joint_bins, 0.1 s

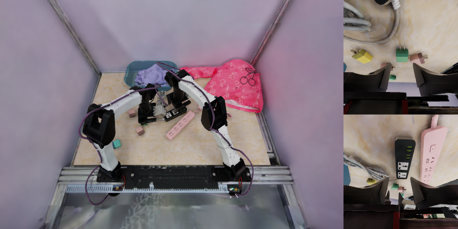R joints 35 139 134 -82 2 95, 381 -7 81, 3 0 -100, -87 -50 -3, 68. L joints -27 109 82 -61 0 58, 316 176 61, 1 -2 -100, -100 -9 -1, 66. Camera -107 -21 856, 49 3 -87, 0 -100 -3

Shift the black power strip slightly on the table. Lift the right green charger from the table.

128 128 128 128 127 128 201 129 127 127 129 129 128 194
